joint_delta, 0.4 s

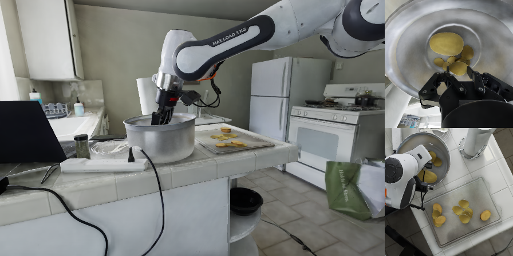R joints 11 43 12 -68 -11 127 -5, 779 273 77, 27 9 -96, -48 88 -5, 57. Camera 219 692 243, 67 -71 -21, -73 -68 -3

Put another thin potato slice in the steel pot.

R514555495568497494504490
